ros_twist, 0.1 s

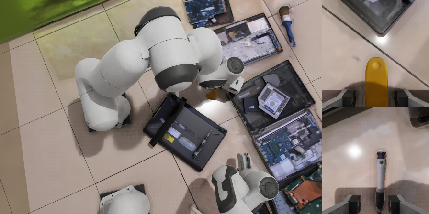R 498 -194 53, 1 1 -100, -16 -99 -1, 32. L 513 244 11, -1 0 -100, 77 -64 0, 45. Camera 178 21 1123, 3 15 -99, 98 -22 0

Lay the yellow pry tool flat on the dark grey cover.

right_twist: {linear: {x: 0.014, y: -0.015, z: -0.018}, angular: {x: 0.02, y: 0.03, z: -0.01}}
right_gripper: {position: 0.035}
left_twist: {linear: {x: 0.000, y: 0.000, z: 0.000}, angular: {x: 0.00, y: 0.00, z: 0.00}}
left_gripper: {position: 0.046}
